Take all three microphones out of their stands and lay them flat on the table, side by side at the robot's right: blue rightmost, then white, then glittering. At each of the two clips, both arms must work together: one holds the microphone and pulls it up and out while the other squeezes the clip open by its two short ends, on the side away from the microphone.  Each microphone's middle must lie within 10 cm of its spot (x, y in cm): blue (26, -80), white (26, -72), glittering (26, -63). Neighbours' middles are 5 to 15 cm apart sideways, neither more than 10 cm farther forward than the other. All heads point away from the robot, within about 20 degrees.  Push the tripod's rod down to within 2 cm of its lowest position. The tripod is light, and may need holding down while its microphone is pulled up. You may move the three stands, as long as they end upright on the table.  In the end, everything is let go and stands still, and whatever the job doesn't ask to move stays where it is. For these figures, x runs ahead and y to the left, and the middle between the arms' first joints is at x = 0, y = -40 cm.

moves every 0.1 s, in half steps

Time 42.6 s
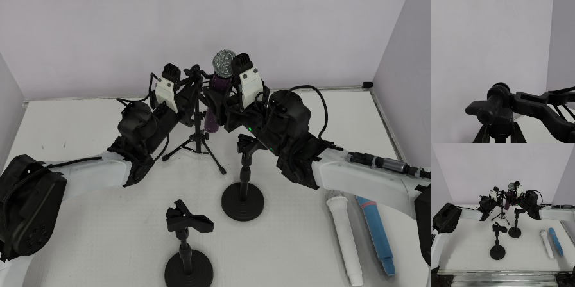C550 R501628399440496580420499440055 L489642417556481580582501443022

R511472517504504504460 L498514502496498504490
R502476508504500504460 L500514500496500504490
R502474508504500504460 L502530502492500508490
R502474508504500506460 L502546504485500509490
R510416501513500513490 L504562504483500513490
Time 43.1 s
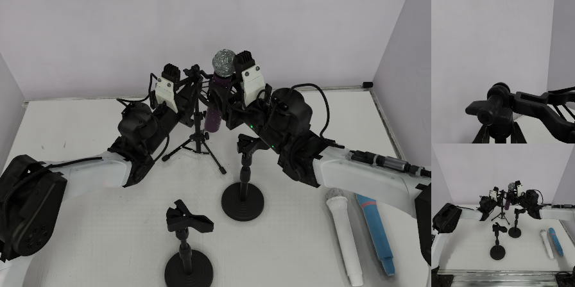C550 R502628400440496580420499440046 L489642417556481581582501443022

R518358491523500521490 L504578506479500515490
R523328487523500521490 L504592506475500519490
R529302483525500523490 L506606506471502521490
R535274478527500527490 L508606504473502521490
R542246470532500532490 L508604502473502521490
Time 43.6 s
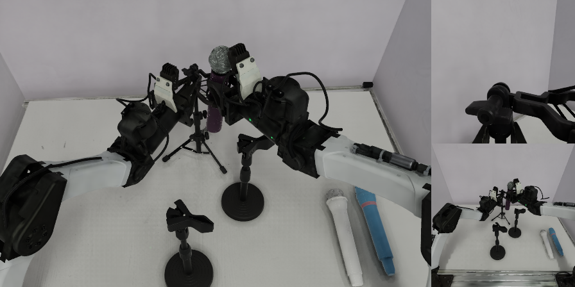C550 R501627401440507580420501440045 L488642417555481581583499444022

R546220462536500536490 L510604503473504523490
R552196457542500538490 L510604503473504523490
R556182455544500542490 L510604503473504523490
R559174451548500545490 L508604504473502523490
R555182453548500545490 L504604508473500523490
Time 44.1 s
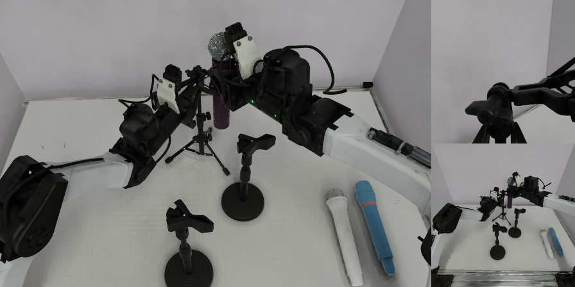C550 R502620401442521579420502440045 L491642415557480580581499442022

R550190457550500547490 L495606514473498523490
R546198462552498549490 L487608519473498523490
R544204464555498551490 L483612523473496523490
R544208464559498553490 L483614523473496525490
R544210462561498555490 L483612525473496523490
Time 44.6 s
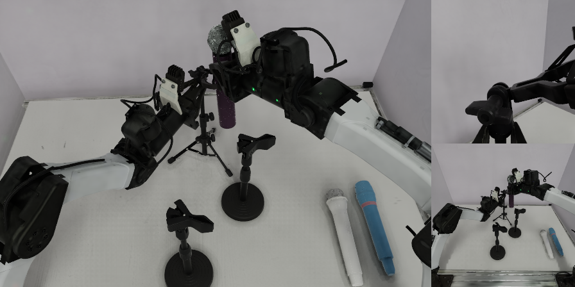C550 R502617401444530577420502440045 L492641414558480579581499441022

R544210462563498557490 L481614525473494523490
R544210462565498559490 L481612525473494523490
R544210462565498559490 L479612527473494523490
R544210462565498559490 L479612527473494525490
R544210462565498559490 L479614527473494525490
R544210462565498559490 L479614527473494523490
R542226464565498559490 L485612521473494523490
R542242464565498559490 L489614517473494525490
R538270466565498557490 L493612514473494525490
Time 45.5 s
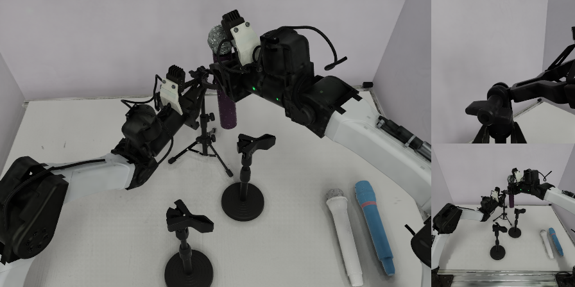C550 R502618401443530577420502440045 L493642414558480579581499441022

R536296468563498557490 L497612510473494525490
R534318466563500555490 L497588510479496521490
R530348469557500551490 L497570510483496517490
R525382473552500545490 L495552510487496513490
R519414479546500540490 L493536510491496510490
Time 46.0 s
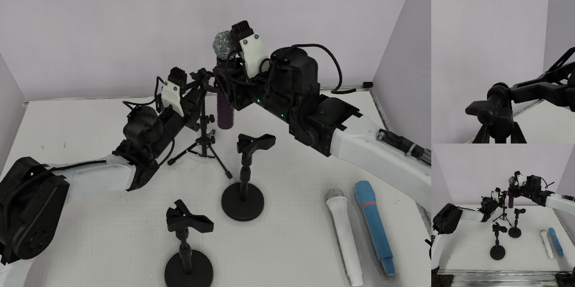C550 R504619400441517579420500440045 L493642414557481580581500442022

R513448483540498536490 L491518510496496506490
R507480486534498530490 L490502507500496502490
R505512490527498525490 L490488505502498500490
R500542494519498519490 L490472501508498498490
R498560496513498513490 L490472501508500498490
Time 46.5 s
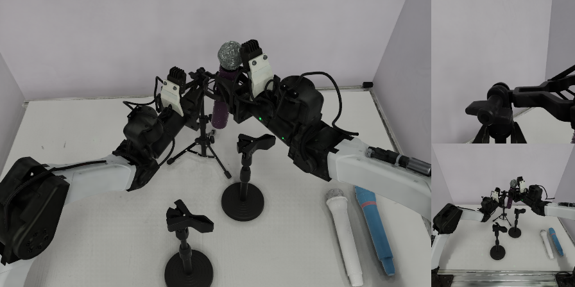C550 R505623398440499580420499440045 L492642414556481581582500443022

R496578500506498506490 L492474500508500498490
R494570504 L492474502506502498490
R494564506 L492474502506502498490
R494558506492500496490 L492474500506502498490
R494556506492500494490 L494474500508502498490
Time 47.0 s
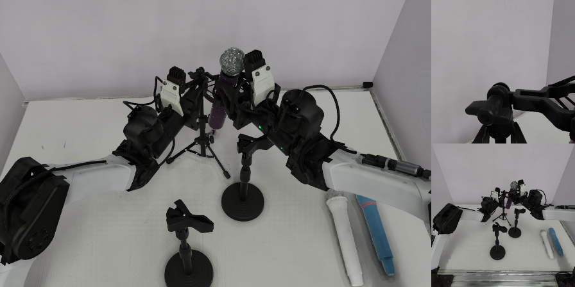C550 R505625398440493580420499440045 L492642414555481581583500444022

R496544504494500498490 L494474498508502498490
R498530504498500500490 L494474498508504498490
R498530504498500500525 L496482500506504500490
R498532504498500500525 L496488500504504502490
R498532504498500500524 L496494502502504502490
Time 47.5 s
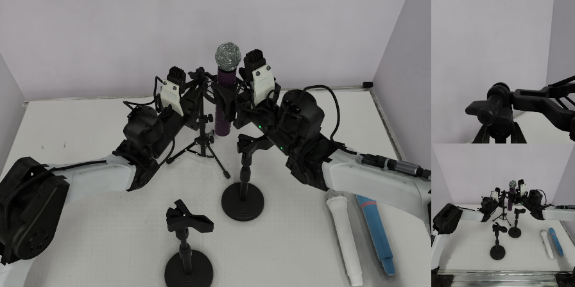C550 R505624398440491580420498440068 L492642414555481581583500444022

R498536504 L498502502500502504490
R498530506494500496500
R498522506492500496500
R498512506492500496500
R498500504494500496500
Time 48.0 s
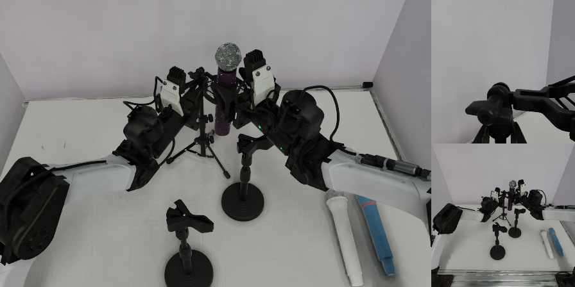C550 R505624398440491580420499440068 L492642414555481581583500444022

R498498504494500496500
R498492504
R500492504 L496500502
R500494504 L496500504
R500494502 L496500504
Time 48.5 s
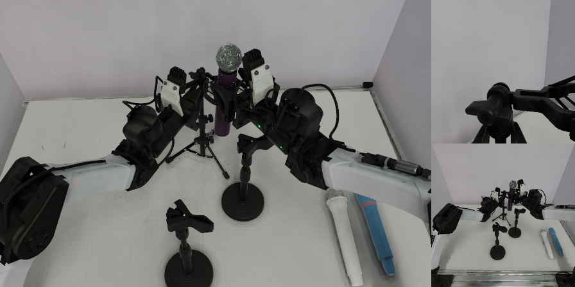C550 R505625398440493580420499440068 L492642414556481580582501443022

R500494502 L496500504
R500492502 L496500504
R500492502 L496500504
R500492502 L496500504
R502492502 L496500504
R500492502 L496500504
R500492502 L496500502
R500492500 L496500502
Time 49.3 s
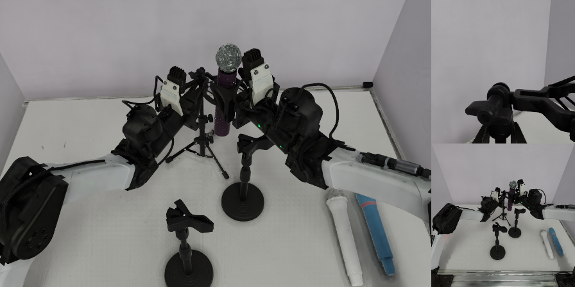C550 R505625398440494580420499440068 L492642414557482580582501443022

R500494502
R500494502
R500494502
R500494502
R500494500
R500494500
R500494500
R500496500
R500494500
R500494500
R502494500
R502494502
R500484504
R498472504
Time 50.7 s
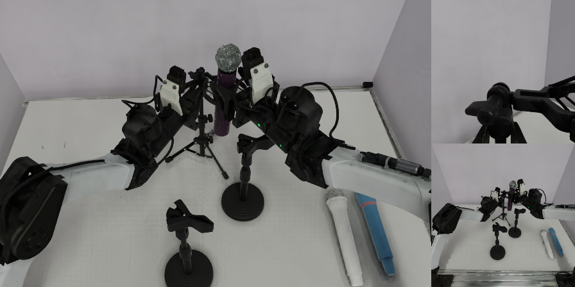C550 R505624398440494580420499440068 L492642414556482581582501443022

R496464506
R494466506
R496482504
R498496502
R498508502496500498460
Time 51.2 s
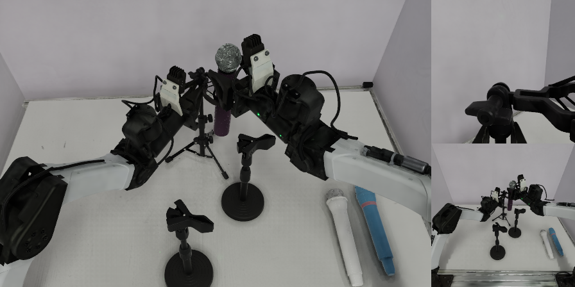C550 R504618399440492580420499440062 L492642414556482581582501443022

R500510502496500498460
R498506500498500500460
R494504498498498500460
R496504498498498500460
R496504498498498500460
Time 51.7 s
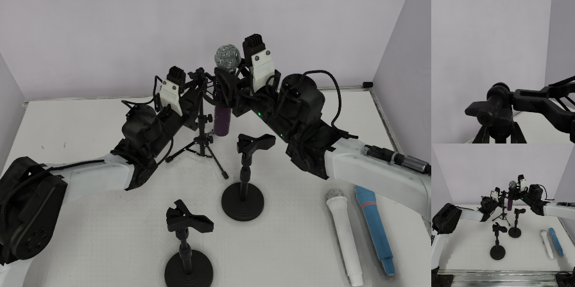C550 R505618400441493580420498441046 L492642414556482581582501443022

R494504498
R496504498
R496504498
R496504498
R496504498
R496504498
R496504498
R496504498
R496504498
R496504498
R496504498
R496504498
R496504498
R496504498
R496504498
R496504498
R496504498
R496504498
R496504498
R496504500
R496504498
R496504498
R496504500
R496504500
R498504500
R496504500
R496504498
R496504498
R496504500
R496504498500498498514
R498504500498498498510
R498504498500498498509
R502498502
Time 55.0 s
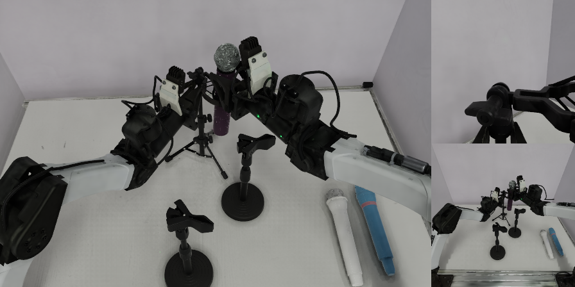C550 R503620399438495578422499438056 L491642415555482581583501444022

R508492506504506502500
R510490509504506502500 L504500498
R510500507504506504500 L504500498
R508510506504506504500 L504500498
R510510507504506504500 L504500498
R510510507504506504500 L504500498
R510508507504506502500 L504500498
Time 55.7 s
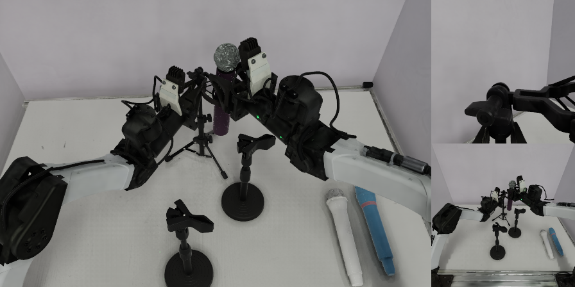C550 R503620398438495578422498438055 L491642415555482582583501444022

R510508507504506502500 L504500498
R510508507504506502500 L504500498
R510508507504506502500 L504500498
R510508509504506502500 L504500498
R510508509504506502500 L504500498
R510506509504506502500
R510506507502506502500
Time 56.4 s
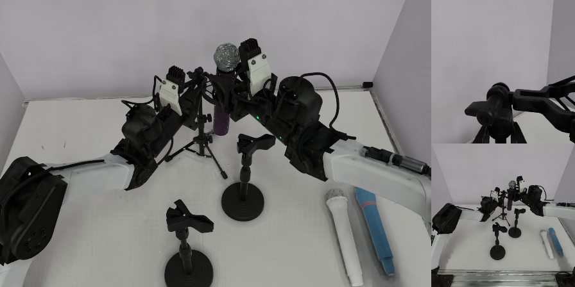C550 R503620398438495578422498438055 L491642415555482581583501444022

R510506507502506502500 L504498498
R510506507502506502500
R510506507502506502500
R510504507502506502500
R510506507502506502500
R508506506
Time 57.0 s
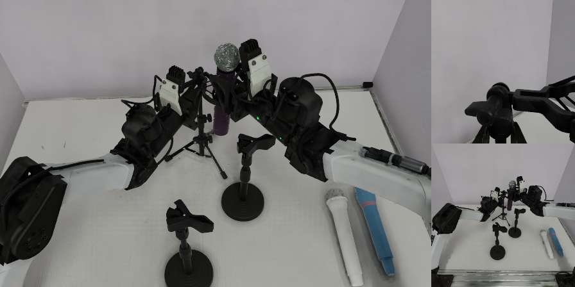C550 R503620398438494578422498438055 L491642415556482581583501444022

R508504506
R508504506
R508504506
R508504506
R508504506
R506504506
R506502506
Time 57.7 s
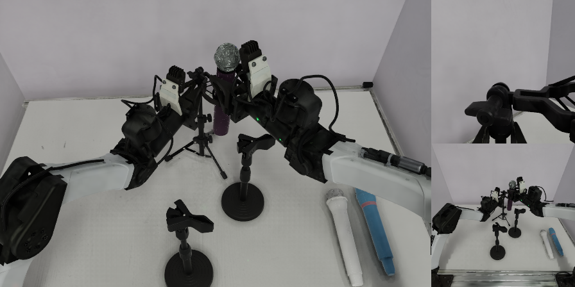C550 R503621399439494579421498438055 L491642415556483581583501444022

R506498504
R506496502
R504496502
R504496502502502500460
R504494502502502500460
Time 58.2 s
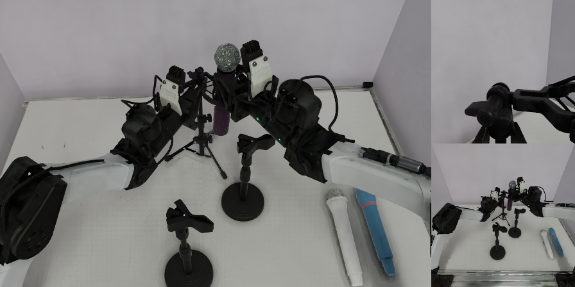C550 R504621400441494580420498441041 L491642415556483581582501443022

R502494500502500500460 L502514502498502502490
R498494496502498500461 L502528502494502504490
R505434490512498509461 L504540504490502505490
R511376483521498517461 L504554506486500507490
R513346483521498515490 L504568506483500511490
R515318481521498515490 L504582506479500513490
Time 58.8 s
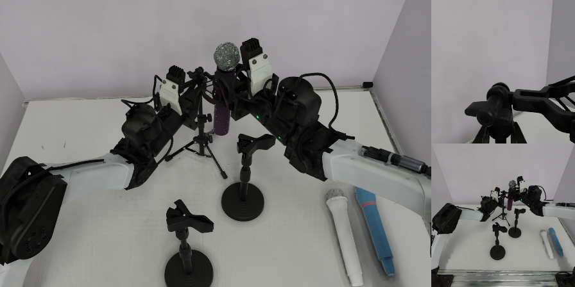C550 R504620400441496581419498441039 L491642415556483581583501444022

R519294477523498517490 L506580506479500513490
R521284473525496517490 L506580504481502513490
R524298469523496513490 L508580502481502515490
R526292467525496515490 L508580502481502515490
R528292465529496516490 L506580502481500517490
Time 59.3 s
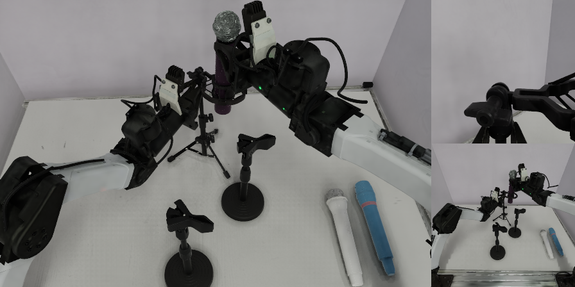C550 R504603401441497581419495441039 L492643415556482581582500443022

R528300467529496516490 L506578504481500517490
R526326471525498511490 L504578504481498517490
R521346475522496509490 L504578504483498517490
R519366477518496507490 L504576504483498517490
R519384481514496505490 L504578504483498515490
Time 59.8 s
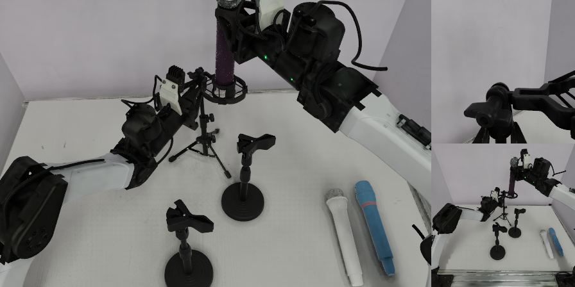C550 R505584400441492580419497441039 L492643415557483580582500442022

R515414487508498500490 L502578504483498515490
R508452494 L504578504483498517490
R506480498498498494490 L504576504483498517490
R508490496 L504578504483498517490
R510480493 L502576504483498515490
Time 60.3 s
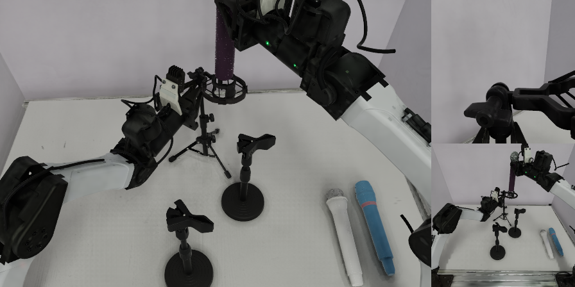C550 R504581400440494580420497440039 L492643415557483580582500442022

R515466489506498502490 L502578504483498517490
R517458489508500504490 L502576504483498517490
R517456489510500505490 L504578504483498517490
R517456489510500505490 L504578504483498517490
R517456489510500505490 L502578504483498515490
R517454489510500505490 L504578504483498515490
R517456489510500505490 L504578504483498517490
R517456489510500505490 L502576504483498515490
R517456489510500505490 L504578504483498517490
R517456489510500505490 L504576504483498515490
R517456489510500505490 L504578504483498515490
R517456489510500505490 L502576504483498515490
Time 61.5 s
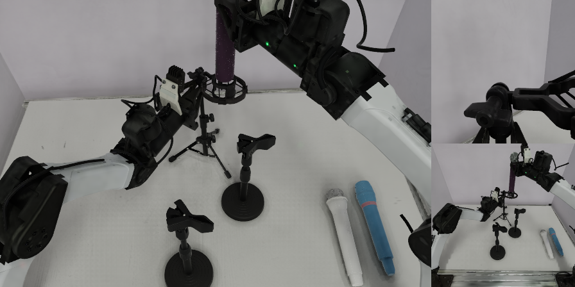C550 R504580400440494580420497440039 L492643415557483580582500442022

R515460489508498504490 L504578504483498517490
R511470489506498502490 L504578504483498517490
R509480490 L504578504483498517490
R508482492 L502576504483498515490
R508484494 L504578504483498515490
R508484494 L504576504483498515490
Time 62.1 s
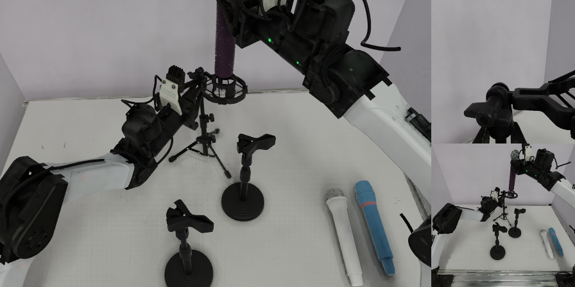C550 R505578399440492579420497439039 L492643415557483580582500442022

R508484494 L502576504483498515490
R508484494 L502576504483498515490
R508486494 L502576504483498515490
R508488494 L502576504483498515490
R508490496 L502576504483498515490
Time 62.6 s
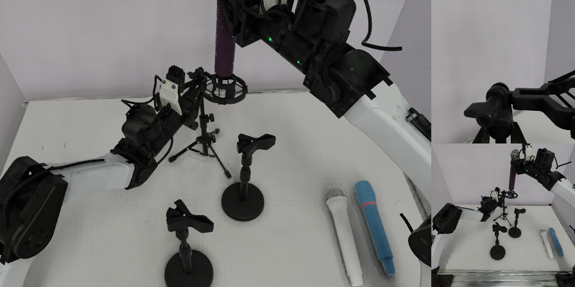C550 R505577399440492579420497439039 L492643415557483580582500442022

R506490494 L502576504483498515490
R519508485492502492490 L502660502464498528490
R533528476483506485490 L500744500448498541490
R558568457465512474490 L498766498448498539490
R583598436450516465490 L496784496448498539490
R602622423440522461490 L494796492446498541490
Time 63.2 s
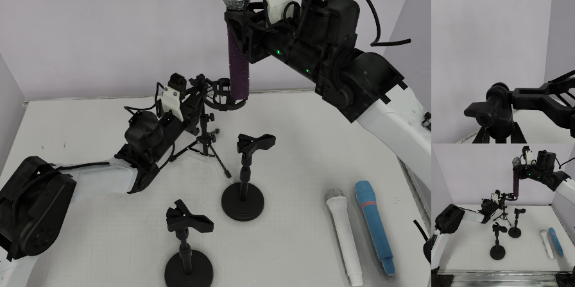C550 R510587394442511581418498442039 L492650415557483580582500442022

R610640422434526459490 L491796487448498541490
R608666426430530458490 L489790485448498539490
R604690431424530458490 L485790483448498539490
R600704433424532460490 L483792483446498541490
R600704431424532462490 L483790481446498541490
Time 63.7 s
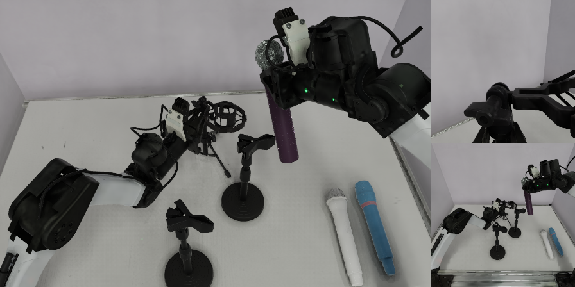C550 R526614382460553575411497455039 L493667415558483580581500442022

R600696429428534466490 L481784481446498541490
R600684429430536468490 L479782481444496541490
R602678431431536472490 L477778485440496545490
R602678433431538474490 L474774491434494545490
R598682433431538476490 L470774492429492546490
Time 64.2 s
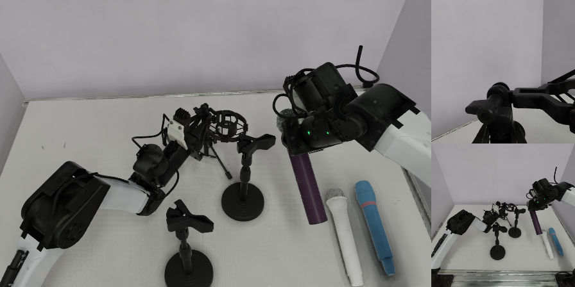C550 R540647372483584551404498472039 L494669413558476577580503440022

R588684430429536480490 L470774492427492546490
R576688432429534484490 L476646501457492526490
R568698433427532486490 L481518511488492505490
R557702439433528486490 L481522511486492505529
R547694444440524491490 L483528511486492507529
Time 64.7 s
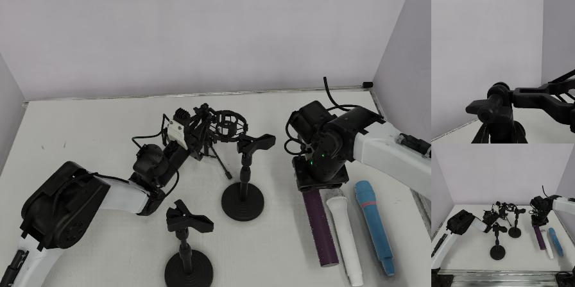C550 R552680364498598518401500490039 L494670414558478578581502441036

R530662458460518496490 L476532501484492507526
R520636469476512499490 L471518480492496504500
R513598477486508499490 L464502458
R511572481490506497490 L459474444506500494500
R513558481490506497490 L453442437515500489500
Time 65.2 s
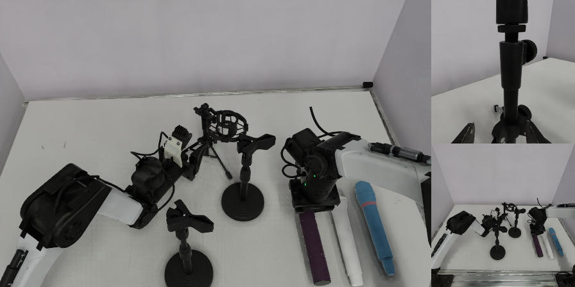C550 R553700363497600509400498494039 L488690409557499582582502443049

R519556475488504495490 L451406435523500483500
R522548469486504493490 L459378444529500479500
R524538467484504491490 L464370452531500478500
R526528467484504491524 L478376469531500478500
R526524465484504491524 L485388479527500479500
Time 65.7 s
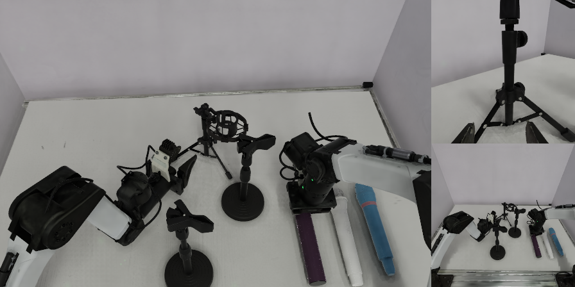C550 R552703364496599510400497494049 L482689400557497582582501443049

R528524463484504491524 L493394488525500481500
R528524463484504491500 L493402490523500483500
R528524461482504491500 L493404490523500483500
R528524461482504491500 L493404490521500483500
R528524461482504491500 L493406490521500485500
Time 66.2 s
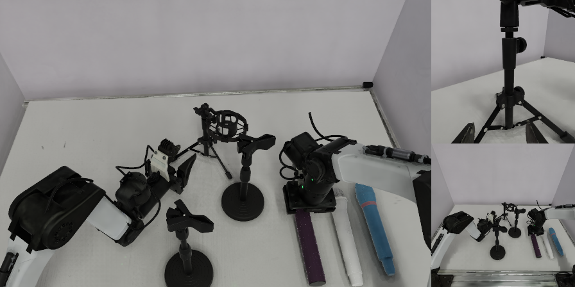C550 R551703364496599511400496494062 L482688400557495582582501443049

R530506462483504489500 L493408490521500485500
R530486462483504489500 L494406492521500485500
R530448462483504489500 L494406492521500485500
R528410463484504491500 L494406492521500485500
R526380465486504491500 L494406492521500485500
R528368461486504491500 L494406492521500485500
